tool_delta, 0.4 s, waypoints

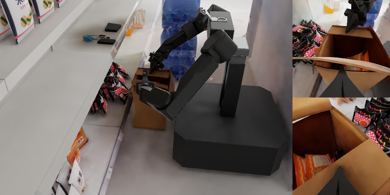R 28 1039 1814, -52 61 -60, -75 1 66, 0. L -4 989 1580, 2 33 94, 100 -1 -2, 0. Camera 1371, 0 56 83, 100 0 0

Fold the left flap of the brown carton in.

R499500501500500500500 L526514563498481503500
